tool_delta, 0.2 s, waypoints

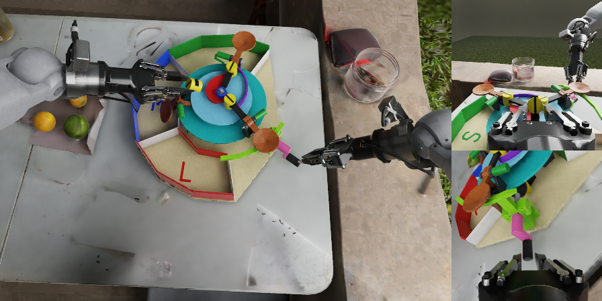R 187 848 314, -74 67 7, 52 50 69, 21. L -78 712 433, 92 36 14, 15 0 -99, 26. Camera 896, 0 93 37, 100 0 0

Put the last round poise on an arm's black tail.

R500500500500500500499 L495500498500500500474
